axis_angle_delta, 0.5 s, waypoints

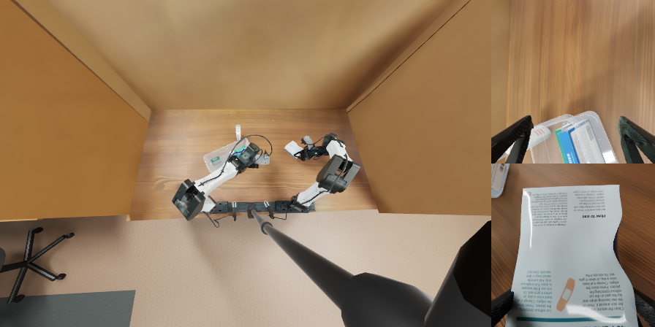R 331 -314 91, 25 56 -79, 58 -74 -34, 76. L 293 -29 153, 51 -43 -74, -83 -2 -56, 78. Camera -19 43 922, 32 -1 -95, -1 -100 0

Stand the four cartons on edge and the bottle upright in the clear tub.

right position: -1.4 8.0 3.5; rotation: 0.44 -0.03 0.90 12.2; gripper: 6.6
left position: -2.4 -3.6 1.4; rotation: 0.07 -0.78 -0.62 22.3; gripper: 7.9
